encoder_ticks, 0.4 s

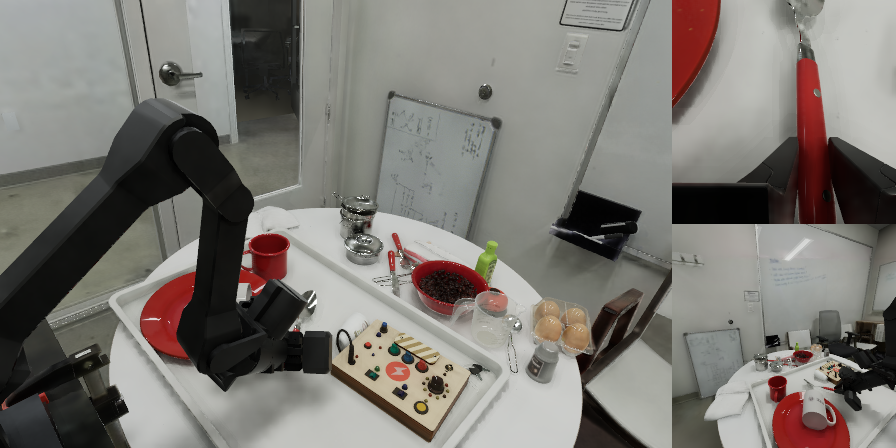R joints -5 142 40 55 -21 -36, 394 30 41, 66 31 -69, 57 -80 19, 12. Camera 73 -362 582, 64 59 -49, 70 -71 6
1996,3662,2500,2671,1810,1638,12

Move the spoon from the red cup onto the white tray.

1997,3696,2509,2697,1811,1640,0
